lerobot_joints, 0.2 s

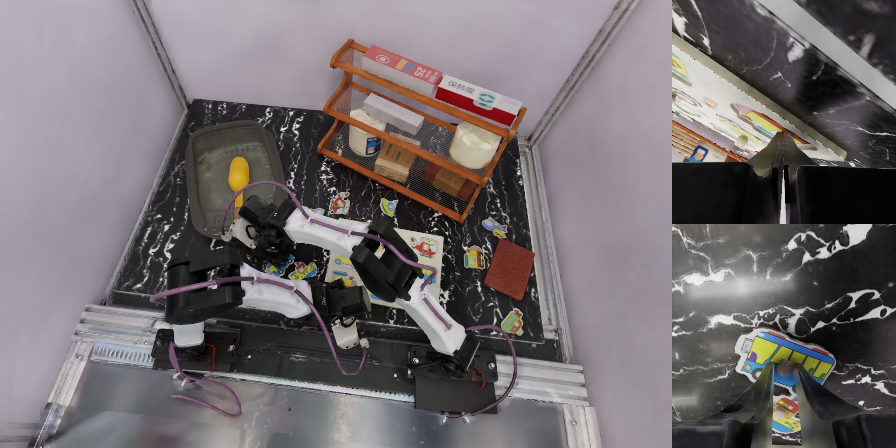R joints 61 136 112 -48 -10 -22, 230 141 27, 0 35 -94, 100 -9 -4, 13. L joints -77 107 53 -14 -20 80, 174 -28 15, 43 -26 -87, -36 83 -42, 0. Camera -165 -34 975, 48 3 -88, 6 -100 1
{"right_j1.pos": 60.6, "right_j2.pos": 136.3, "right_j3.pos": 111.6, "right_j4.pos": -47.8, "right_j5.pos": -10.2, "right_j6.pos": -22.1, "right_grip.pos": 15, "left_j1.pos": -77.0, "left_j2.pos": 107.1, "left_j3.pos": 52.8, "left_j4.pos": -14.4, "left_j5.pos": -20.4, "left_j6.pos": 79.8, "left_grip.pos": 0}

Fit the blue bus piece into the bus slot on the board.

{"right_j1.pos": 55.8, "right_j2.pos": 122.7, "right_j3.pos": 100.4, "right_j4.pos": -48.8, "right_j5.pos": -7.5, "right_j6.pos": -15.8, "right_grip.pos": 0, "left_j1.pos": -76.9, "left_j2.pos": 108.0, "left_j3.pos": 50.7, "left_j4.pos": -15.4, "left_j5.pos": -17.0, "left_j6.pos": 78.5, "left_grip.pos": 0}
